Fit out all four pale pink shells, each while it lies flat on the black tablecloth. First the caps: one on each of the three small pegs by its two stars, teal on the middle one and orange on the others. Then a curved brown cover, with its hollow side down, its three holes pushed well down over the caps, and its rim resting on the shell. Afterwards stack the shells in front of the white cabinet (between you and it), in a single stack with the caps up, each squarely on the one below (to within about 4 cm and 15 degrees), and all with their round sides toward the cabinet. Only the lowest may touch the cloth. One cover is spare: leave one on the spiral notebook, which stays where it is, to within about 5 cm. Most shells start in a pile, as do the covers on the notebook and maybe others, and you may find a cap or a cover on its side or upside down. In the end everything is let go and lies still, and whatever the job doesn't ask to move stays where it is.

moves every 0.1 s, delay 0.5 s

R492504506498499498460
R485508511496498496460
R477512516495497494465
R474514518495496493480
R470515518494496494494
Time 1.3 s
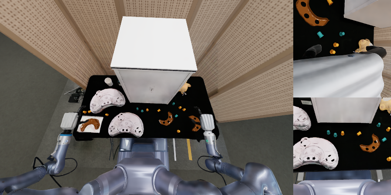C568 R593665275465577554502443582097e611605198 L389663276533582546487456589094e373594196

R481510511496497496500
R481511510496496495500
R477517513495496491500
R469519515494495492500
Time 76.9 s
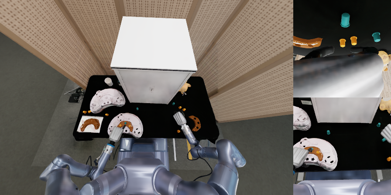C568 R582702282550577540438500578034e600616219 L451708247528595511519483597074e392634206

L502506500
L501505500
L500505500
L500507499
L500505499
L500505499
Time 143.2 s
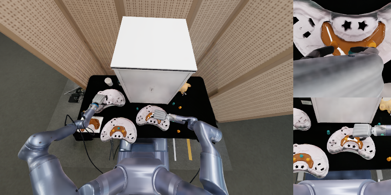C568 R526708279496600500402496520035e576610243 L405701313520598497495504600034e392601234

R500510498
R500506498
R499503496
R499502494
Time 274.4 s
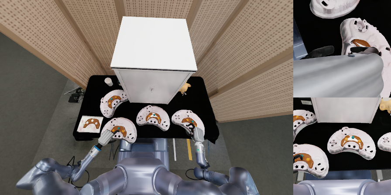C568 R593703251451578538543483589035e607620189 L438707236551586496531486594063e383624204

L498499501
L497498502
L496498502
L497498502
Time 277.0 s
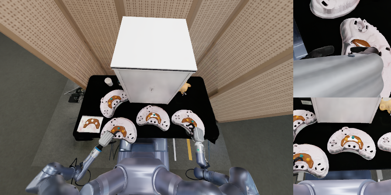C568 R593703251451578538543483589035e607620189 L437714235552585499530482594074e386631199

hold
L500501499499500500460
L500501499499500500460
L500502498499500501460
L500502499500500501460
L500502499500500500460
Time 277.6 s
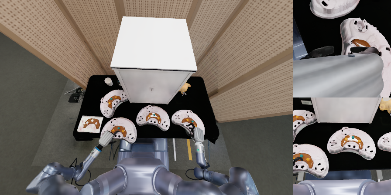C568 R593703251451578538543483589035e607620189 L437714235552585499530482594074e386631199

L500496499
L500490499
L502485501500501499490
L505481505502502498490
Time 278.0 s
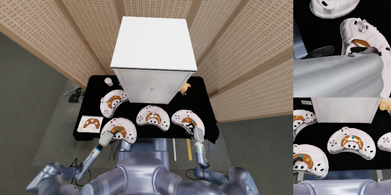C568 R593703251451578538543483589035e607620189 L437714236552585500530482594064e386630199

L517480511503504497460
L526480515503504496479
L527481516502504496486
L500500500500500500500
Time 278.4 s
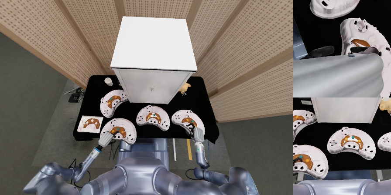C568 R593703251451578538543483589035e607620189 L437712235552585498530484594062e385629199

L500500500500500500500
L506496501
L506492505
L500496504
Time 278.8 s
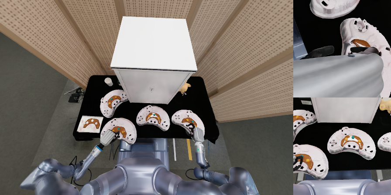C568 R593703251451578538543483589035e607620189 L444706238555584497534481592001e384626204

L500496504
L501496503
L493496501501500500540
L485497499501500500540
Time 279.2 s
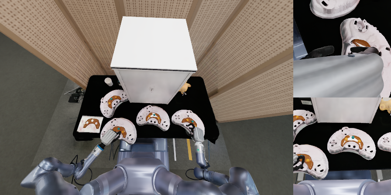C568 R593703251451578538543483589035e607620189 L445706237555583496535482592000e384625205

L488499499501500500540
L491501498501499501540
L491502497500499501534
L490502496500499501517
L491501497501499501506
L493501498
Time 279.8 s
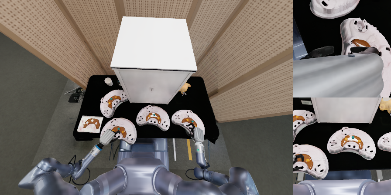C568 R593703251451578538543483589035e607620189 L442705238555583496535481592037e384624205

L495501498
L497503499500499500500
L499505499
L500505499500499501500
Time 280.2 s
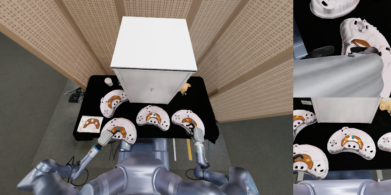C568 R593703251451578538543483589035e607620189 L438706236554584497534482592073e383625203

L500502500
hold
hold
hold
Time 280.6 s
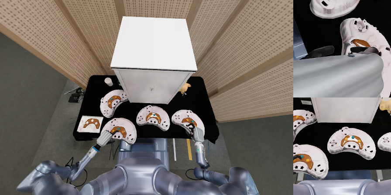C568 R593703251451578538543483589035e607620189 L436708236553585497534482592074e383625202

L501504499
L501507498
L501507498
L501506499
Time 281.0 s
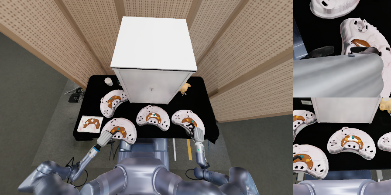C568 R593703251451578538543483589035e607620189 L436709236552585498534482592074e384626201

L500506500
L500504501
L500504501
L501506500
L501504500
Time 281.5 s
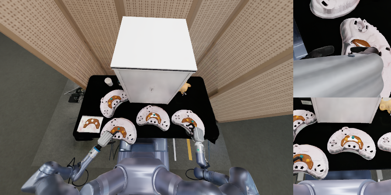C568 R593703251451578538543483589035e607620189 L436711235552585497534482593074e385628200

L500502500
L500502500
L500502500
L500502500
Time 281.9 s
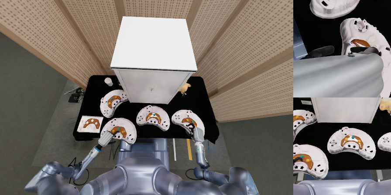C568 R593703251451578538543483589035e607620189 L436713235552585498533482593074e386630200

L500502500
L500502499
L500502499
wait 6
L500502500499500500495
L500502500499500500495
L500502500
L500502500
L500502500
L500502500
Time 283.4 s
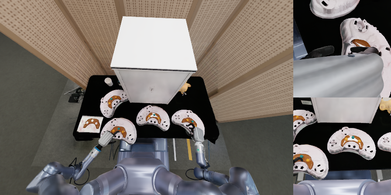C568 R593703251451578538543483589035e607620189 L436714235553585498533482593074e386631199

L500502500
L500502500
L500502500
L500502500
L500502500
L500502500
L500502500
L500502500
L500502500
L500502500500501500460
L500502499500501500460
L499502498500500501460
L499502498499500501460
L499502499499500501460
L499502499
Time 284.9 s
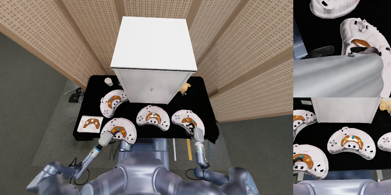C568 R593703251451578538543483589035e607620189 L436714235553585498533482593069e386631199

L499502498
L499502498
L499502499
L499502499
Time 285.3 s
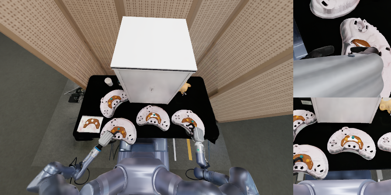C568 R593703251451578538543483589035e607620189 L437713235553585498533481593064e387631199

L499502499
L499502499
L499502499
L499502499
L499502499
L499502499
L499502499
L499502499
L500502501
L501501504
L500501503
L500501502
L500501502
L500501502
L500501502
L500501502
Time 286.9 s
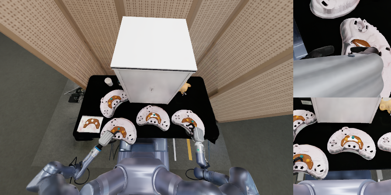C568 R593703251451578538543483589035e607620189 L437713236553585498533482593064e386630200

L500501502
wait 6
L500500501
L500498501
L500496502
L500495502
L500493502
L500490502
L501491502
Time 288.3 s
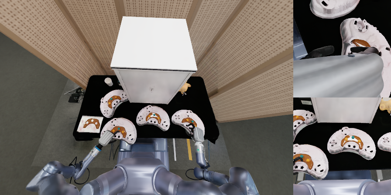C568 R593703251451578538543483589035e607620189 L437713236553585497533482593064e386630200

L501494502
L502495502
L502495502
L502495503
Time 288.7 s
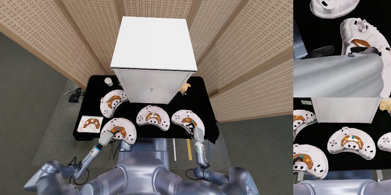C568 R593703251451578538543483589035e607620189 L436713236552586496533484593063e385629201

L502495503
L502496502
L501497501
L501498501
L500499501500500500461
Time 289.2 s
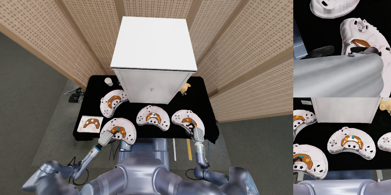C568 R593703251451578538543483589035e607620189 L436712236552586496534484593063e385628201

L499500501500500500485
hold
L500500500
L500500500
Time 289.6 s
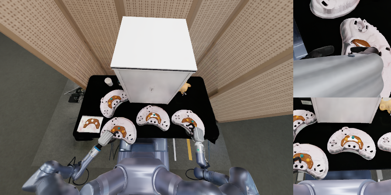C568 R593703251451578538543483589036e607620189 L437711236553585497533482593029e385628201

hold
hold
hold
R508503502501500499540 L499495501501500500540
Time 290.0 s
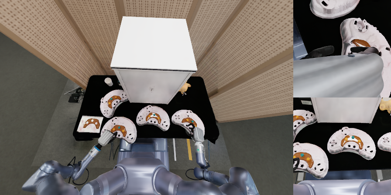C568 R593703251451578538543483589036e607620189 L437711236553585497533482593000e385628201

R515506503501500497540 L499489502501501499540
R519510503502500493522 L497481512503502497540
R519512503503501491508 L494476521504503497540
R512508501502501494505 L495483517504502499534
R506506500501501497500 L496485518503502499517
